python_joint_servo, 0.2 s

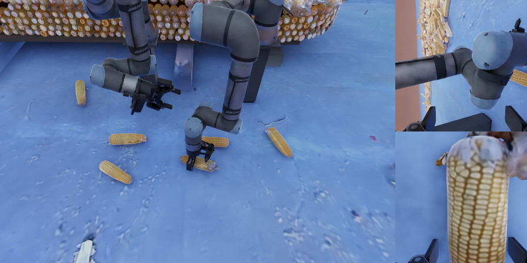R joints -292 -170 -90 -10 90 265, -488 35 8, 1 0 -100, -95 30 -1, 87. L joints 103 -139 -132 20 153 20, -417 106 391, 5 -90 -44, -2 44 -90, 88. Camera -1083 25 1047, 61 -1 -79, 0 -100 1
right.servo_j([-5.097, -2.967, -1.579, -0.170, 1.567, 4.628])
right.gripper.move(0.087)
left.servo_j([1.791, -2.434, -2.297, 0.340, 2.662, 0.356])
left.gripper.move(0.088)

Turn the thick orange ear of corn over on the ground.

right.servo_j([-5.098, -2.956, -1.580, -0.179, 1.567, 4.627])
right.gripper.move(0.046)
